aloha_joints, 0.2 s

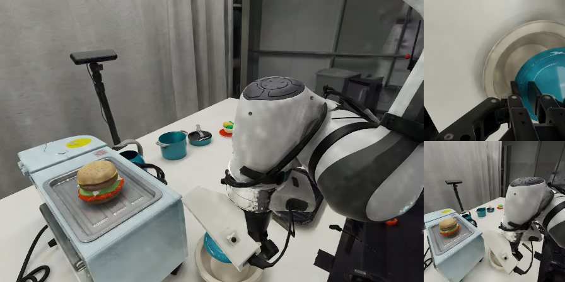R joints 35 12 -7 -147 -14 163 152, 412 219 81, 11 -5 -99, 93 -34 12, 17. Camera 291 501 488, 49 -74 -46, -84 -54 -3
[0.619, 0.206, -0.121, -2.565, -0.248, 2.840, 2.661, 0.19]

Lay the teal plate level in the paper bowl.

[0.620, 0.229, -0.124, -2.562, -0.252, 2.864, 2.667, 0.00]
